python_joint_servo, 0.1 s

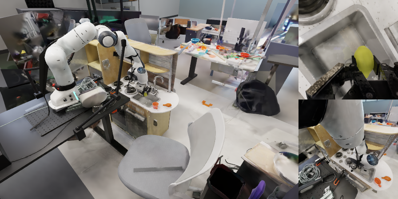R joints -24 60 5 -101 58 167 40, 594 -207 28, 32 19 -93, 85 -49 19, 34. Camera -317 -1081 903, 60 54 -60, 67 -74 1
arm.servo_j([-0.425, 1.051, 0.094, -1.755, 1.020, 2.916, 0.699])
arm.gripper.move(0.034)

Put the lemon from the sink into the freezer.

arm.servo_j([-0.431, 1.051, 0.099, -1.755, 1.020, 2.917, 0.698])
arm.gripper.move(0.000)
